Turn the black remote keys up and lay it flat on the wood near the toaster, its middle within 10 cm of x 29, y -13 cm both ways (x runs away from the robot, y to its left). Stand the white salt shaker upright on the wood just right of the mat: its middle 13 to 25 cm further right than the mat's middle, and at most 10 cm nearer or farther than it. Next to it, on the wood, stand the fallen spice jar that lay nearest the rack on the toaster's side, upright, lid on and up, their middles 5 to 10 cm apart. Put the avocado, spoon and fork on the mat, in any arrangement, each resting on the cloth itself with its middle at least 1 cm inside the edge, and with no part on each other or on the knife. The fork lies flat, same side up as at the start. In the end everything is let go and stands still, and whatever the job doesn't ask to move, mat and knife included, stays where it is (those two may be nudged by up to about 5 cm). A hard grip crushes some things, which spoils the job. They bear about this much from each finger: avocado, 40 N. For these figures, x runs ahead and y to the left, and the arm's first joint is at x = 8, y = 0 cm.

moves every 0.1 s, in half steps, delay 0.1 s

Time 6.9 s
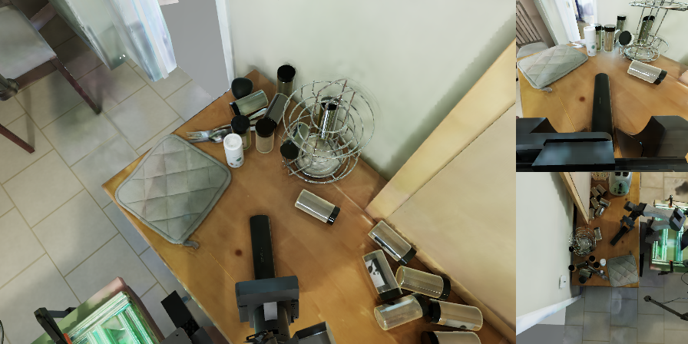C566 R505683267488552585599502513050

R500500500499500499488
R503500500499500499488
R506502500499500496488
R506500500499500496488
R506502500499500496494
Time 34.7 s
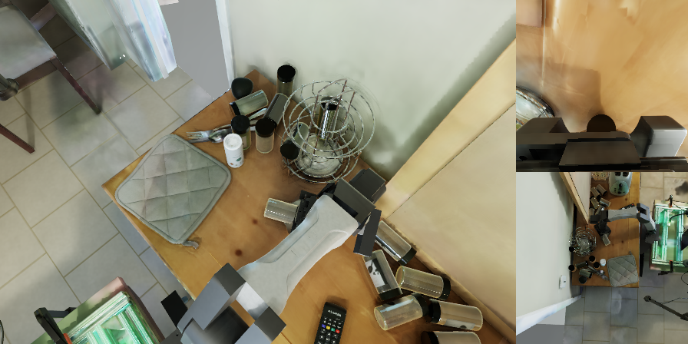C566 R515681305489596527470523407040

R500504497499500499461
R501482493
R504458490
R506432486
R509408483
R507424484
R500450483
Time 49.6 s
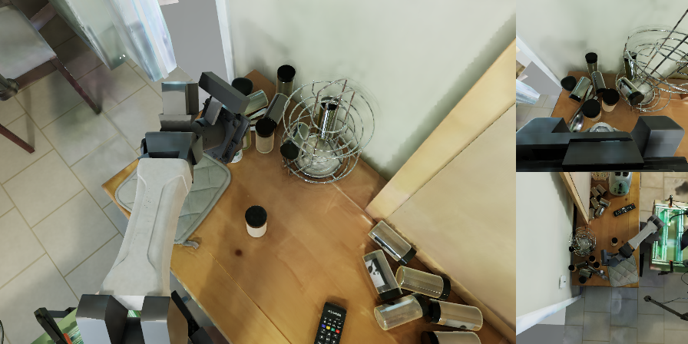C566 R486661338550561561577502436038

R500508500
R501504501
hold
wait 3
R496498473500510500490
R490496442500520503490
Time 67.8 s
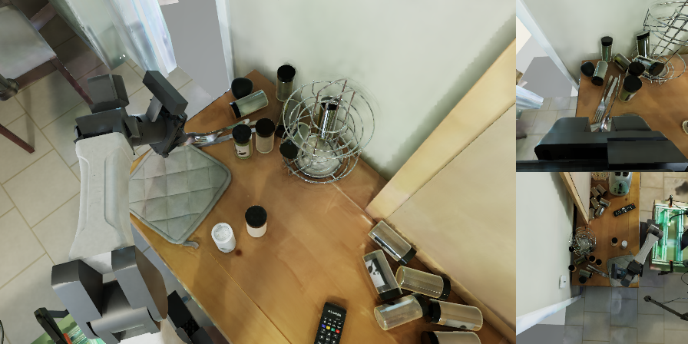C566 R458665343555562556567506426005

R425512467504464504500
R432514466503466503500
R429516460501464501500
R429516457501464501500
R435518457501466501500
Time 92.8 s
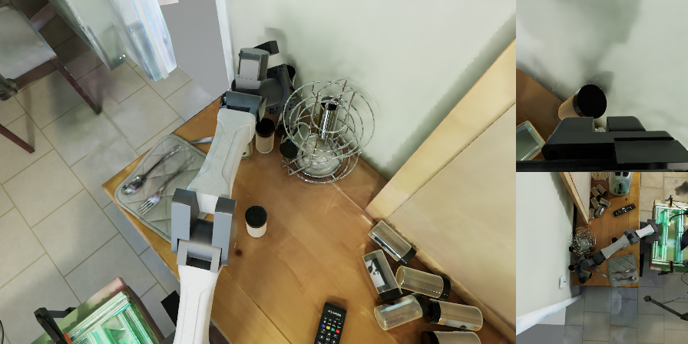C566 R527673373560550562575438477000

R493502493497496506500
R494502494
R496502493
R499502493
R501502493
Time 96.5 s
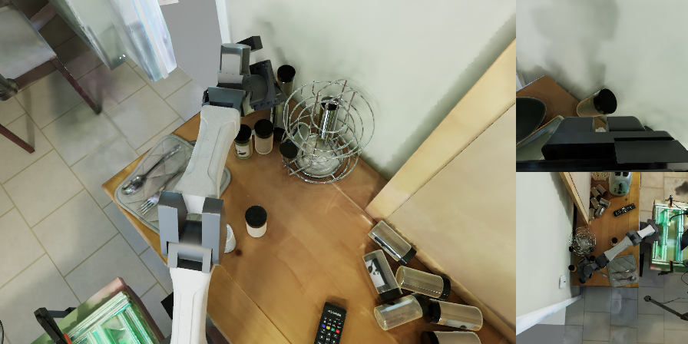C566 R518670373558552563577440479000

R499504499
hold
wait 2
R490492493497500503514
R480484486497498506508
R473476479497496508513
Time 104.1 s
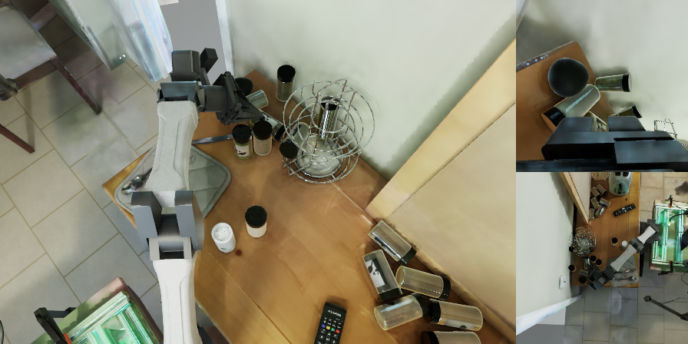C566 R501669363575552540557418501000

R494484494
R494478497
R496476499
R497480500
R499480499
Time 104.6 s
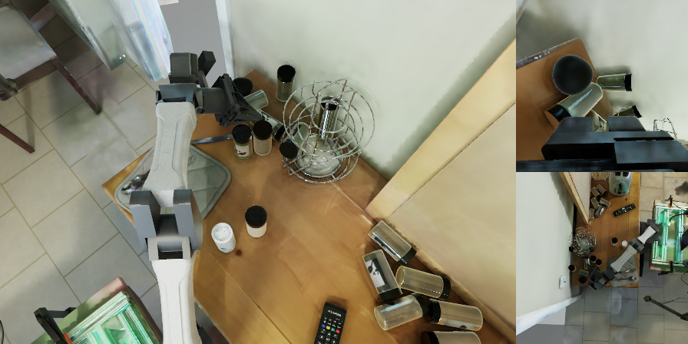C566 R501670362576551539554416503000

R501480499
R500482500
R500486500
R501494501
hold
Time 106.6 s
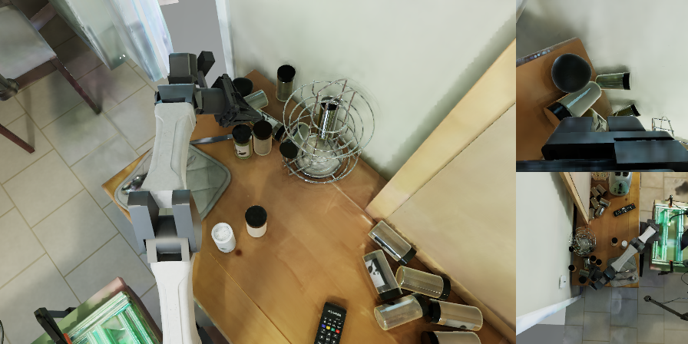C566 R501670361577551539554416504000

R487506499508502503500
R496508504510500504500
R501506510510498504500
R507506513511496506500
R511506517511494506500
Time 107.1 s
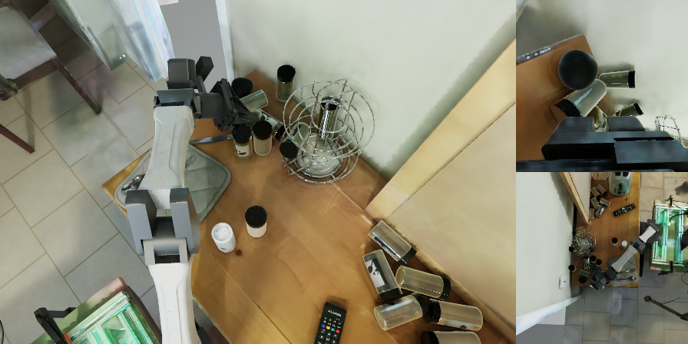C566 R500672361577550539553416503000

R513506518511492509500
R514506523511490509500
R518506524513490510500
R521506524513490510500
R523508523511490511500
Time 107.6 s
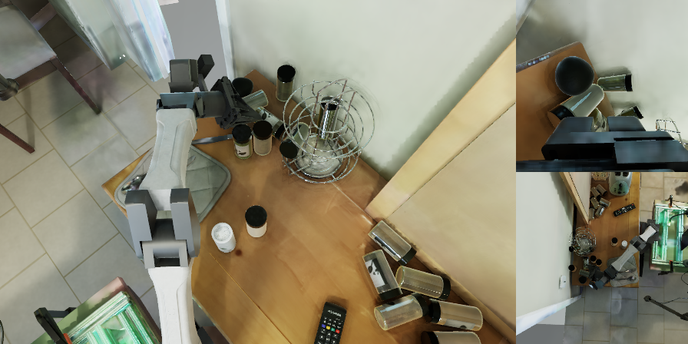C566 R501671363575549544554416500000

R524510521510490510500
R524512521510488510500
R524514521508488511500
R523516523508488511500
R523518523507488510500
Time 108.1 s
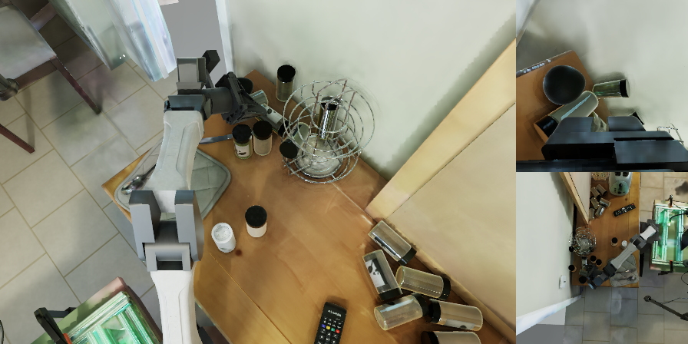C566 R504670366572547551557418496000

R520520520507488510500
R515520518504488510500
R513522513501490510500
R513522513501490510500
R513522516503490508500
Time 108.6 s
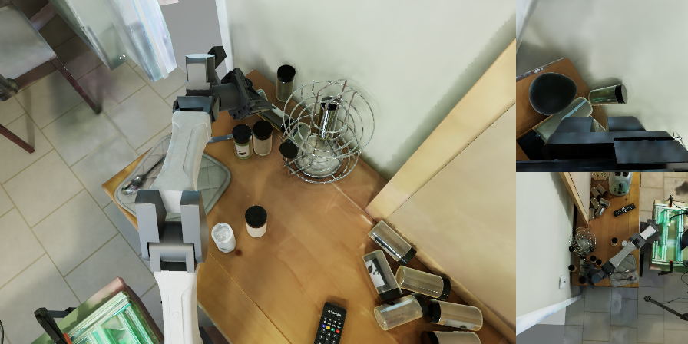C566 R508670369569546556559419494000

R511522514503490508500
R508522509501492507500
R504522504499494507500
R501522501497494506500
R500522500496496504500
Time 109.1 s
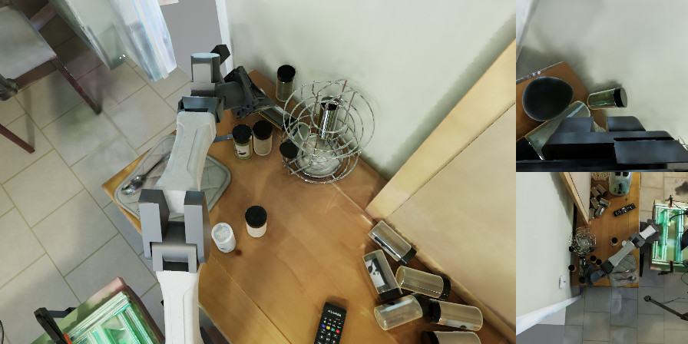C566 R509670371567546559560421493000

R501522499496496504500
R501522499496496504500
R500520497496496504500
R499520496496498504500
R497520494494498503500
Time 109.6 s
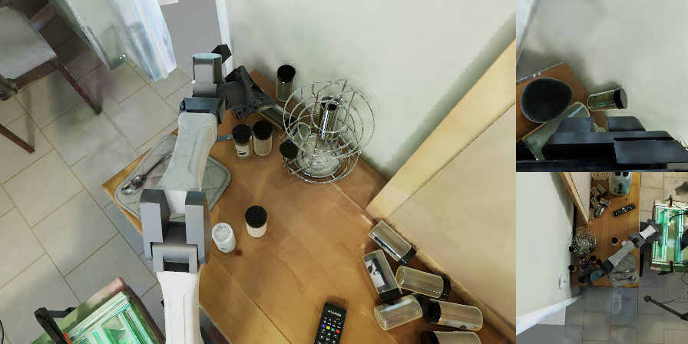C566 R510670372566545560561421493000

R497520494493500501500
R497518494493500501500
R497518494493500501500
R497518494493500501500
R497518494493500501500
R499508496493500501500
R500498497493500501500
R499488499493500501500
R501480501
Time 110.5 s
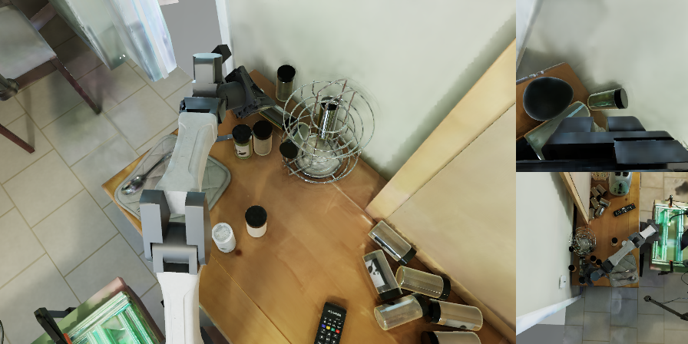C566 R510670371564547560562422495000

R504474504
R506466509506504497500
R506466509511504506500
R506464509515506516500
R507464507520506526500
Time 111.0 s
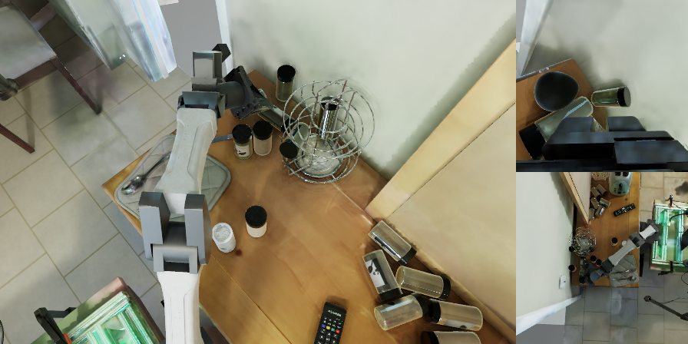C566 R508670370561554558566425502000

R507462507522506534500
R506462506522506537500
R503460506524506538500
R499458504524506538514
R493458504524506538513
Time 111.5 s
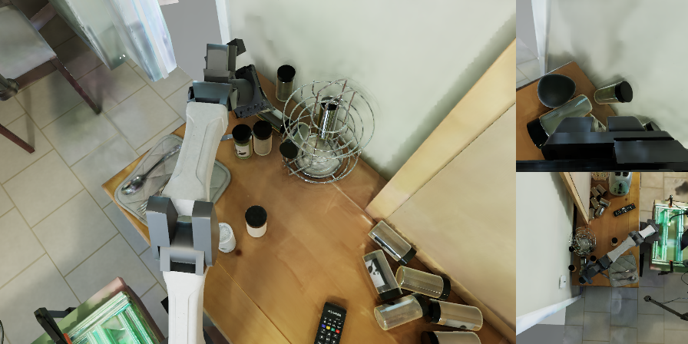C566 R509670368548565559582443497000

R489456500522504540528
R477464500521500544513
R476464501521500544524
R475466506521500541512
R487470515521500533516
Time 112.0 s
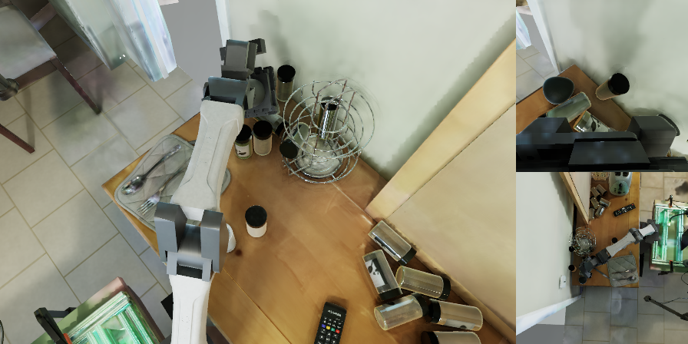C566 R509670365532572561594466491039

R498472524521500524505
R507466527521502513500
R520464531521502504504
R525464537523504500500
R528466537521504499500
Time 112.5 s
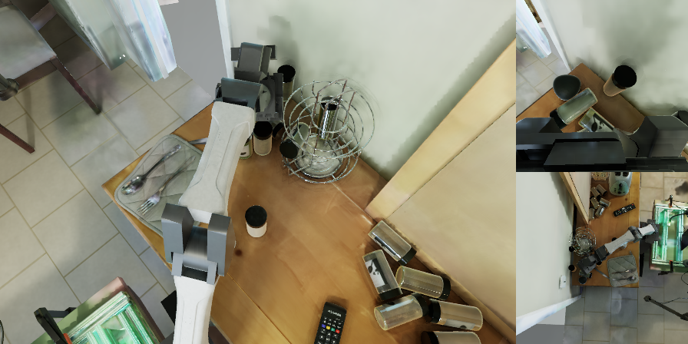C566 R507672363518576562598484490052

R531468540520504497506
R534472540520504497506
R535474538520504497500
R531474534517504494500
R530474533517506492500
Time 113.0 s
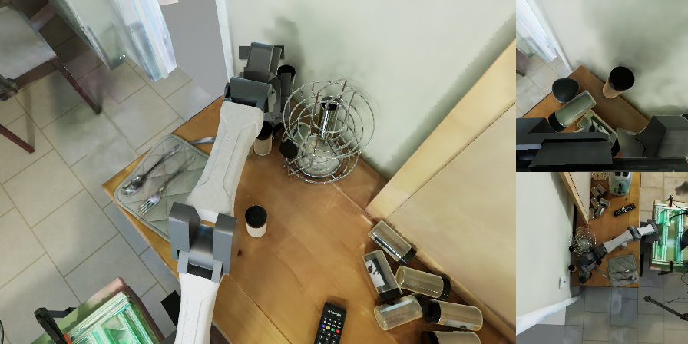C566 R508673365513576564599491490060

R528474531517506489500
R525474528516506487500
R527474530516506487500
R528472528516506487500
R525472528516504487500
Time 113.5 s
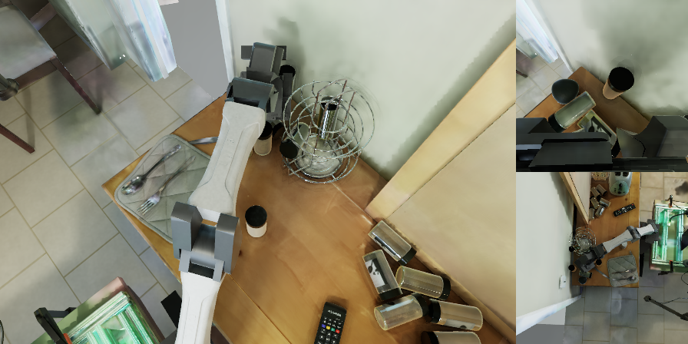C566 R508673365512576564599492490060

R523474526514504489500
R520478520511504492500
R513484513509502494500
R507488507
R501494501
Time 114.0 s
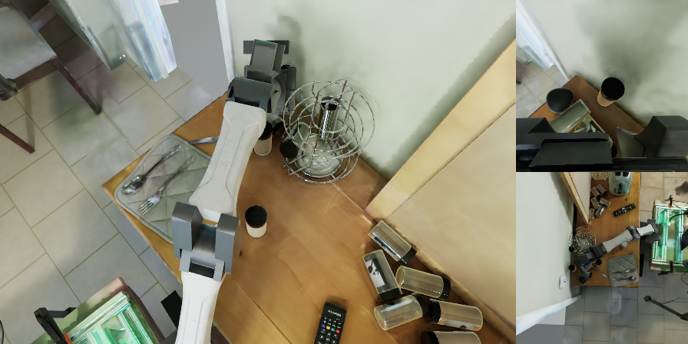C566 R511671368518570569598488487060

R496498499
R494500497
R494500497
R496500496
R494500497
R496500499
R497500497
R497500497
R497500497
R497500497
R497500497
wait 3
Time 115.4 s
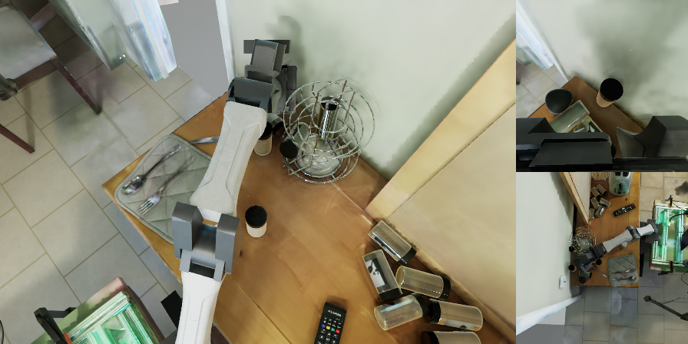C566 R512670368518570569598487487060

R497492500
R497486500
R500482500504500499500
R503486503
R494498500501498501495
R489494500501496504495
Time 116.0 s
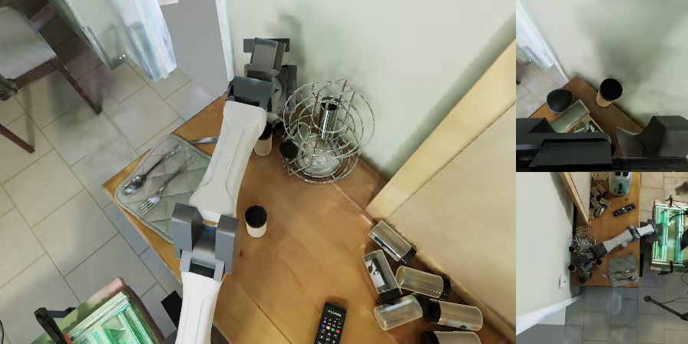C566 R512669368518570569598488487058

R484496499501492507494
R480498497499490510500
R477500497499490510492
R477500497497490511500
R483508500497492508500
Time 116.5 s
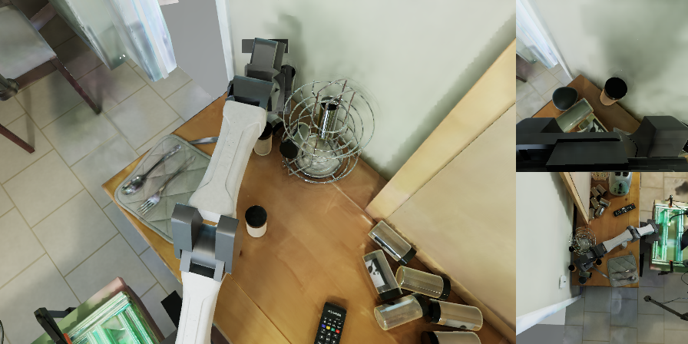C566 R509670368513572569599491490045

R487514501496494507500
R490524501494496506500
R493532501493496507500
R493534501494496506500
R494530503496498504500
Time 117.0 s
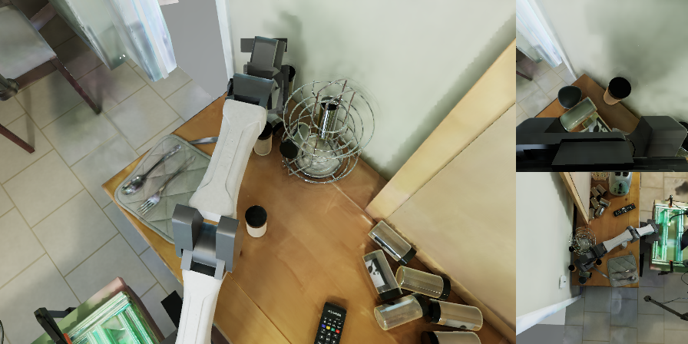C566 R508670367510573568600494493045

R497528503
R497530503
R497530503
R499524504
R499516507
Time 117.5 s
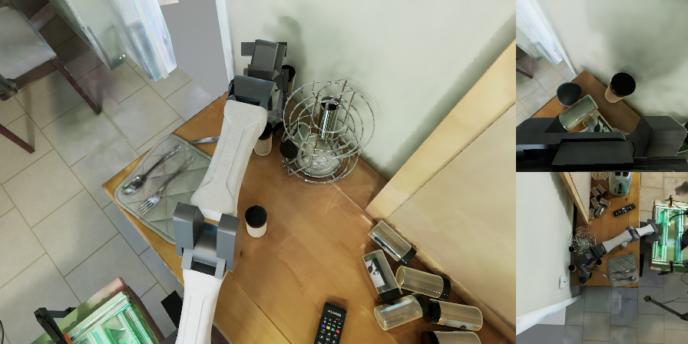C566 R508672367509574566600494493045

R500510508
R500504508
R500504508
R499504507
R499502504
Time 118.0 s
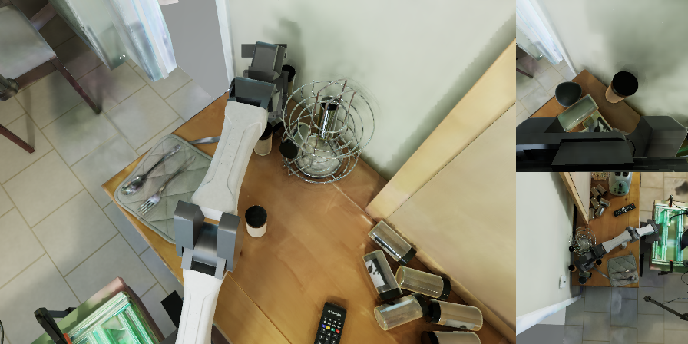C566 R507674367508574567600495493045

hold
hold
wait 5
R500504500
R500508500
R501508499
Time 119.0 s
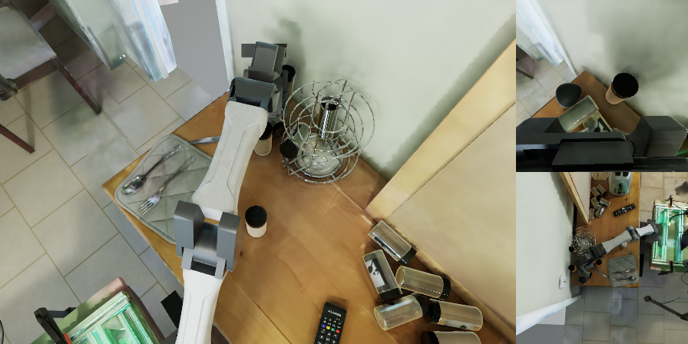C566 R507674368508574567600495494045

R503508500500502500500
R507504499500508500500
R513498499501512499500
R514498497500514500500
R516498496499516499500
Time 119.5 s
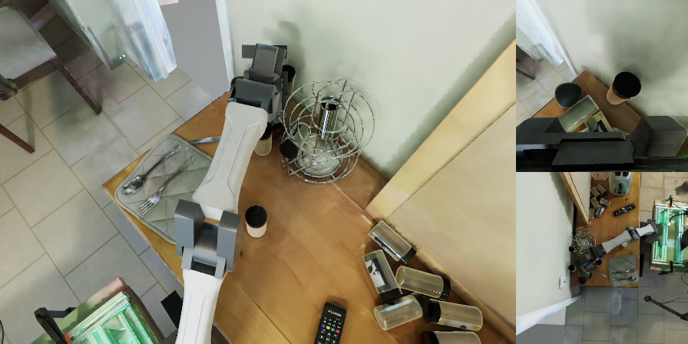C566 R507675368507573568600496493045

R517498494499518499500
R520498494500520497500
R521498496500520497500
R521498496499520496500
R520500494500520494500
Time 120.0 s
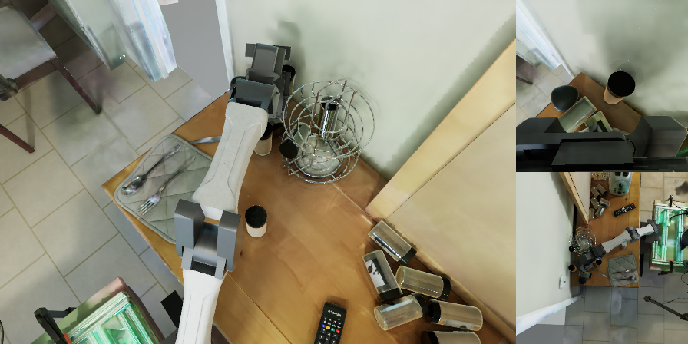C566 R508675368511573568599498486045

R520498494500520494500
R518500496500520494500
R518498493499520496500
R518498493499520496500
R517498494500520494500
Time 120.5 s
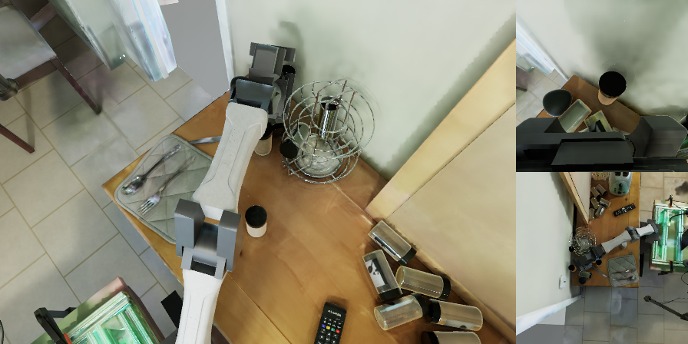C566 R510675368518572567597497477045

R517498494501520496500
R516498496501520496500
R514496494501520496500
R513496493500520494500
R511496492500520494500
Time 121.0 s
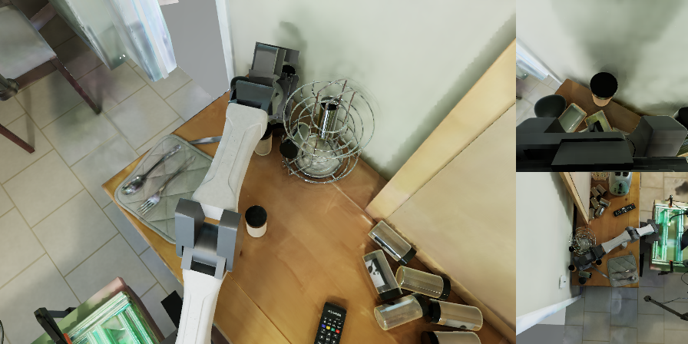C566 R511676369524571567595498469045

R510494493499520496500
R509496492499520496500
R509494492500520497500
R507496493499514496500
R507496493499510496500
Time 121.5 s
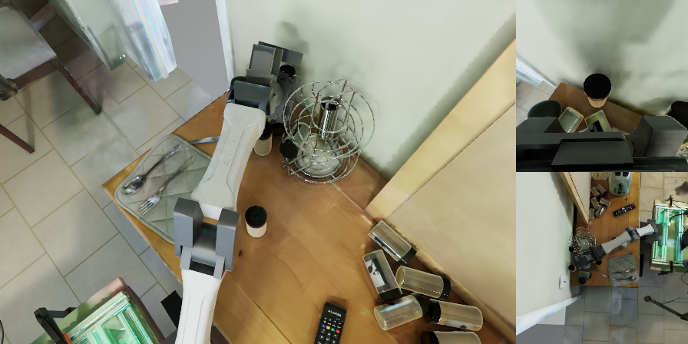C566 R512675369530569565592497460045

R504496493499508496500
R504496493499506496500
R503496494499506496500
R501496493
R501496493
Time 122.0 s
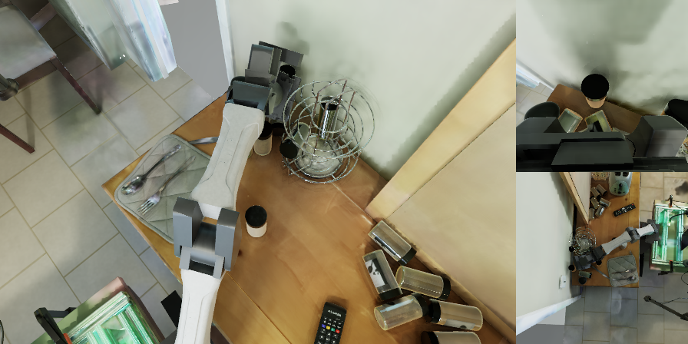C566 R512676369533569565591496458045

R501496493
R501496493
R501496493
R500496494
R501496496
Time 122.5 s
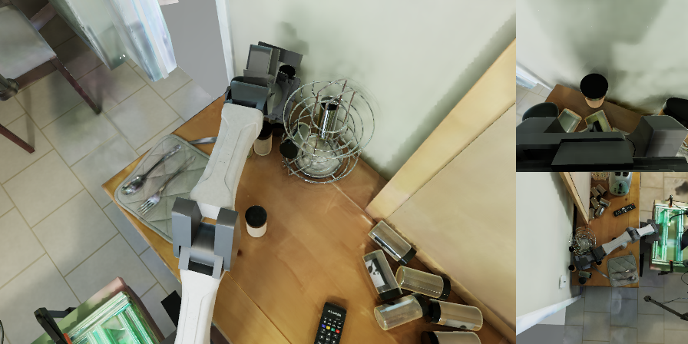C566 R513676369535569564590495457045

R500496497
R500496497
R497496497
R499496499
R499494499
R499494501
R499494501
